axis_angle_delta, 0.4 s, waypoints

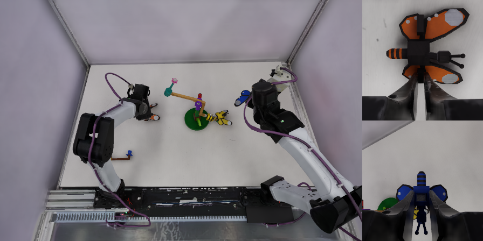R 328 -243 284, 89 -23 -40, -35 -89 -27, 20. L 387 212 35, 49 2 -87, 21 -97 9, 8. Camera -150 17 968, 48 2 -88, -1 -100 -3

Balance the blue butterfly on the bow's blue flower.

right position: -0.1 -0.1 -0.3; rotation: 0.09 0.70 -0.71 0.5; gripper: 0.0
left position: 0.2 -0.1 0.2; rotation: -0.69 -0.72 -0.08 0.2; gripper: 0.0
